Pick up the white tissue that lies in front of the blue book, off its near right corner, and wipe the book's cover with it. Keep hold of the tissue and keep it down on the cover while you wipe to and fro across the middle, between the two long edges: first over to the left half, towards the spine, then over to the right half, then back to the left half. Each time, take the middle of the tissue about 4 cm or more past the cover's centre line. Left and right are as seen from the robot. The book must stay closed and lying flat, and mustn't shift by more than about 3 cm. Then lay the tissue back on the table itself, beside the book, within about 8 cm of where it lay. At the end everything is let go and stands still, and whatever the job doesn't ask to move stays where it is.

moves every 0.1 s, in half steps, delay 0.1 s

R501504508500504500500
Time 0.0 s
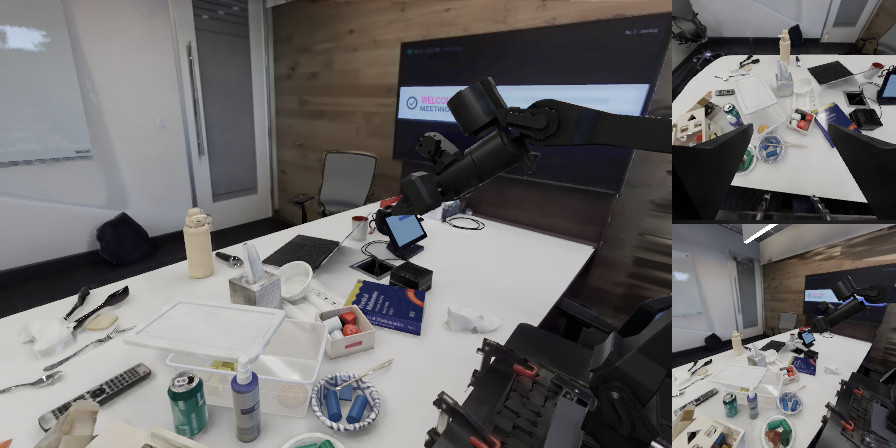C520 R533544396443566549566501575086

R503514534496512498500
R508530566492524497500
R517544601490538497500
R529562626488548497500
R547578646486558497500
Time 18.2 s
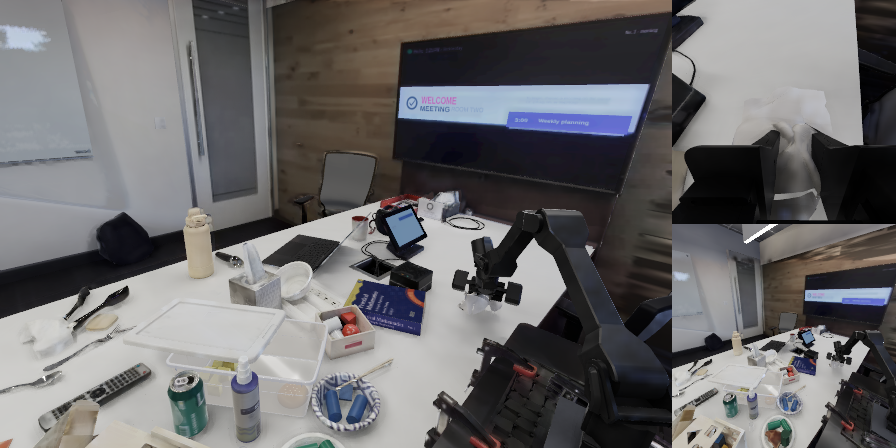C520 R623640482534572560587499451018

hold
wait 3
R495532494
R486590477
R483608467
R490564475
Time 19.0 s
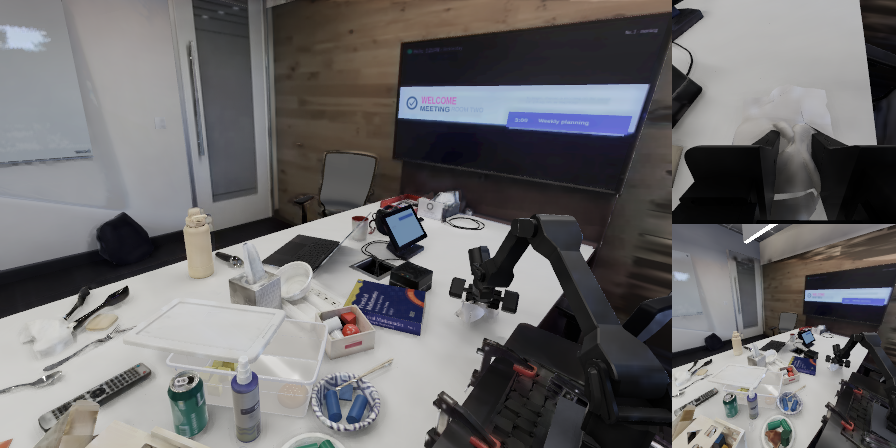C520 R620653478534572560588499452018

R498512496
R502496504
hold
hold
hold
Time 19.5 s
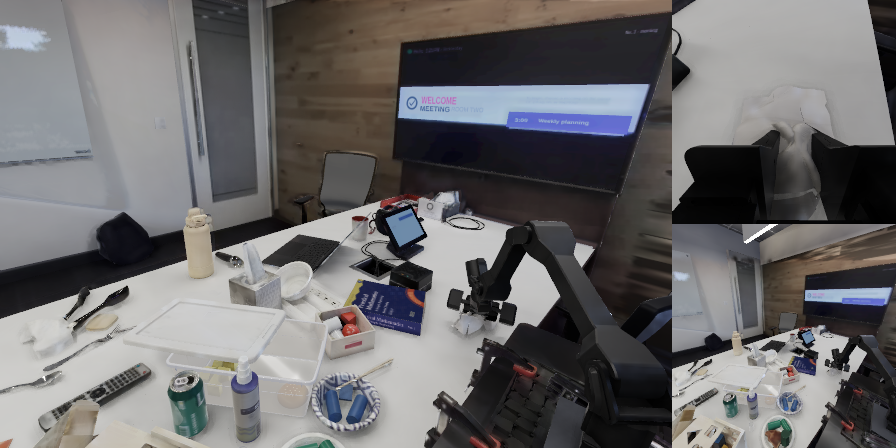C520 R620654477534572560588499452018

R500500500500500500540
R500500500500500500540
R500502500500500500540
R500500500500500500534
R500502498500500500516
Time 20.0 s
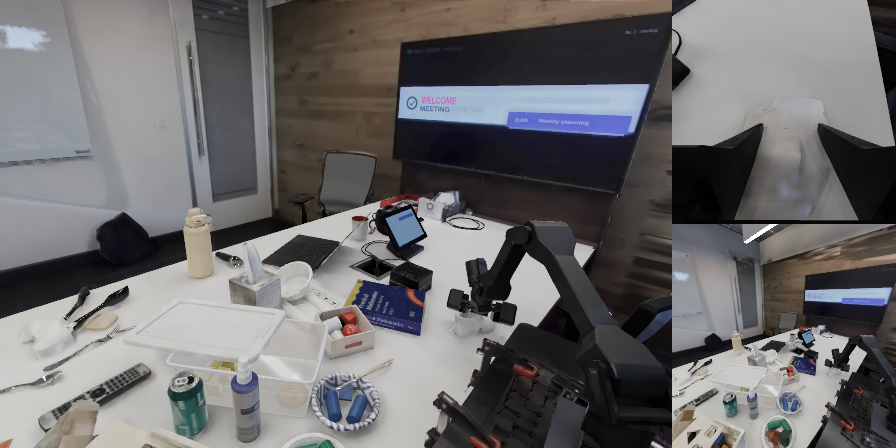C520 R620654477534572560588499452066

R500500500500500500508
hold
hold
hold
hold
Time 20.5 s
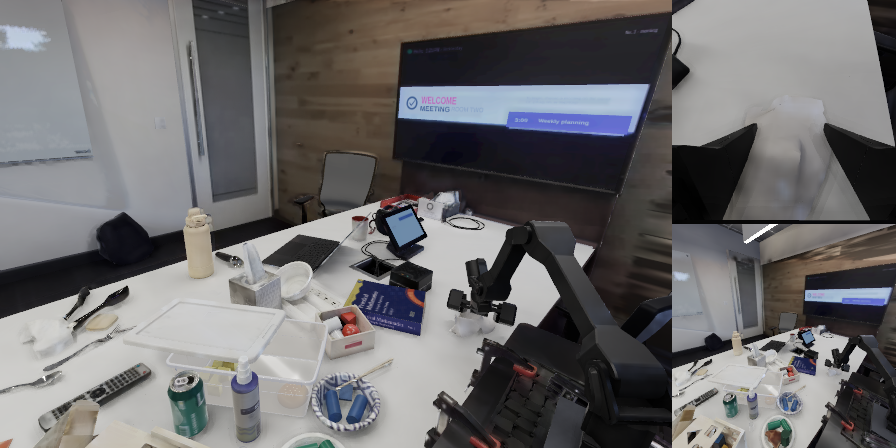C520 R620654477534572560588499452076

hold
R495480494498500502500
R495460490
R493430485492500505500
R486414477489500507500
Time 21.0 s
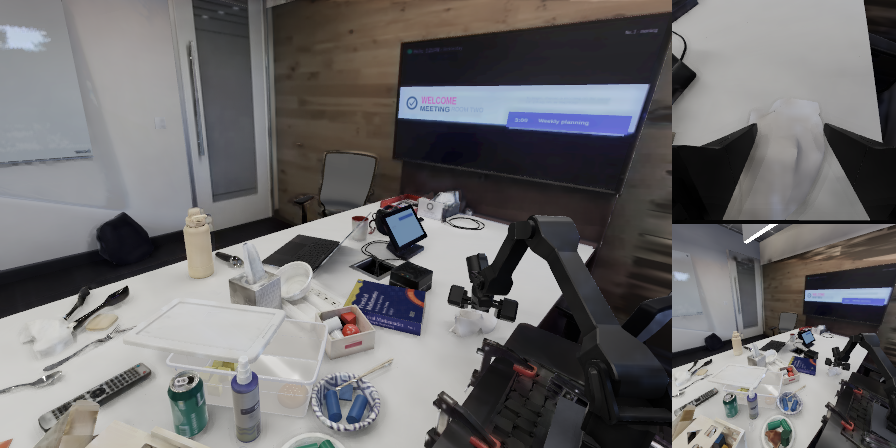C520 R620649476534573559587499451076

R486408473485500507500
R483412471483500510500
R488430475487500507500
R488444483491500507500
R495468494
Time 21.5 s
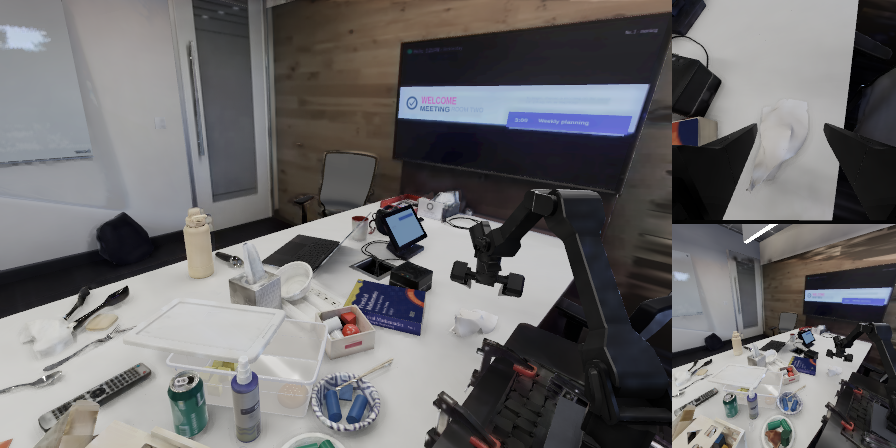C520 R616628470529582550587499451076

R500488498
hold
hold
hold
hold
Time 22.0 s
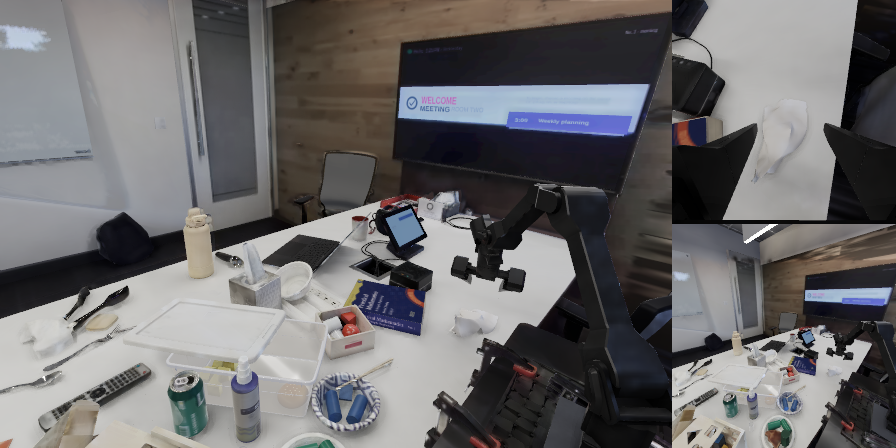C520 R615626470528583549587499451076

hold
hold
hold
hold
hold
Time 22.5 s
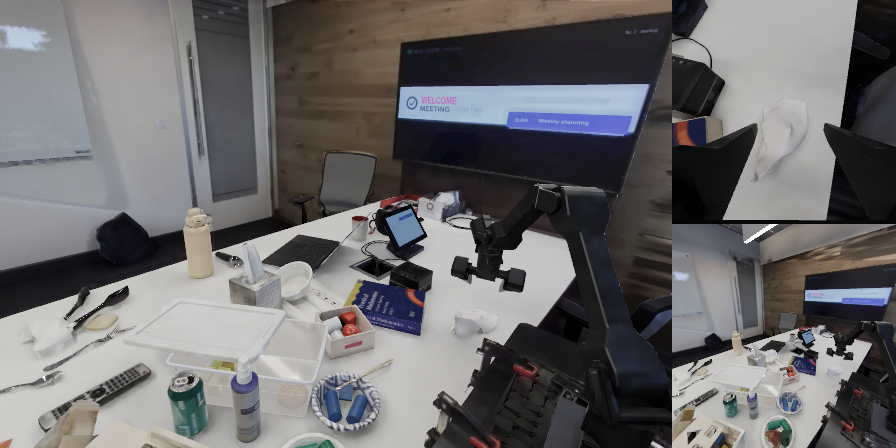C520 R616626470528583549587499451076

hold
hold
hold
hold
hold
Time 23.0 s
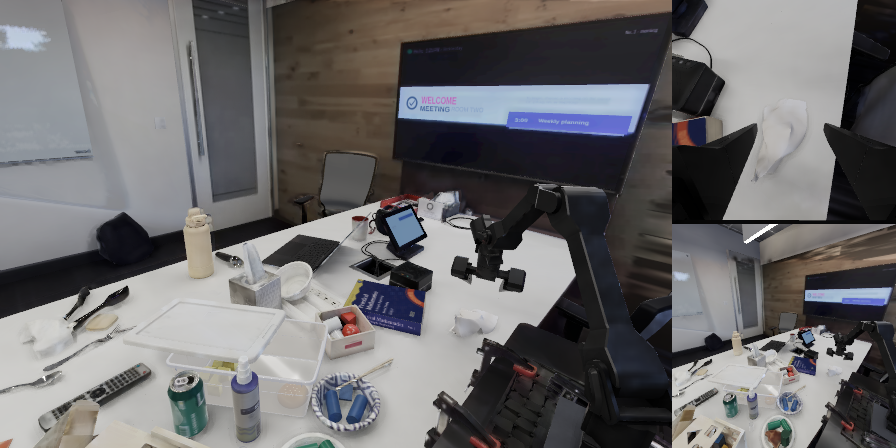C520 R616626470528583549587499451076

done
